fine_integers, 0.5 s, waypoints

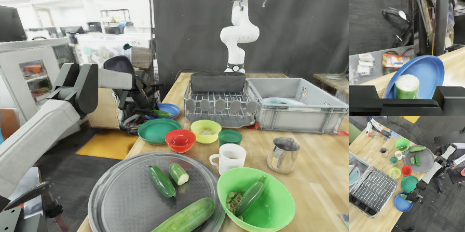R 486 456 28, 36 45 -82, 51 63 58, 32. Camera 242 -279 405, 37 81 -46, 90 -43 -5
48578,45623,2752,9422,26527,8447,3170

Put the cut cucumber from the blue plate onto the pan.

49887,46441,9217,9102,25599,9697,2119
